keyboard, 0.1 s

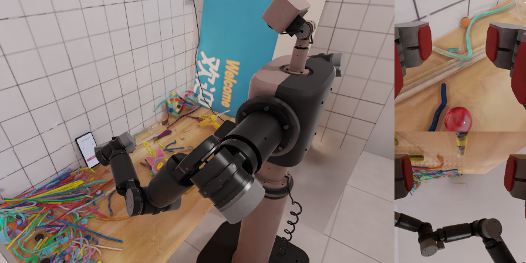R 37 733 801, -63 31 -71, 75 -1 -66, 106. L -362 732 978, -13 49 86, 99 0 15, 66. Camera 788, 0 56 83, 100 0 0

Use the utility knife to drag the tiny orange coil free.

R> a2 f1 s3 x38 L> x1
